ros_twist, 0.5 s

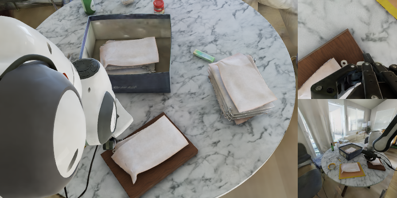R 379 6 53, 0 1 -100, 100 8 0, 1. Camera -10 -192 869, 55 10 -83, 5 -99 -9

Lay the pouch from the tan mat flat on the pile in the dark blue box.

twist: {linear: {x: 0.000, y: -0.001, z: 0.000}, angular: {x: 0.00, y: 0.00, z: 0.00}}
gripper: {position: 0.014}
